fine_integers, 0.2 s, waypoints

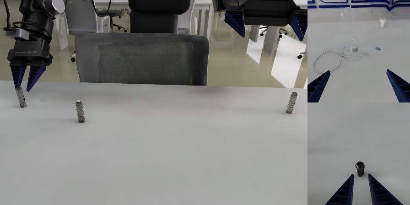R 310 -379 48, 79 0 -62, 0 -100 0, 28. L 439 217 230, 95 -15 -27, -15 -99 2, 103. Camera 909 -2 327, -88 -1 -47, -2 100 1
30960,-37911,4812,-28235,94,-13735,2798,43885,21696,22960,24115,-1606,18304,10340

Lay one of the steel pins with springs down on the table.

32123,-37880,3822,-28218,-56,-13755,2702,43885,21695,22959,24115,-1606,18304,10340
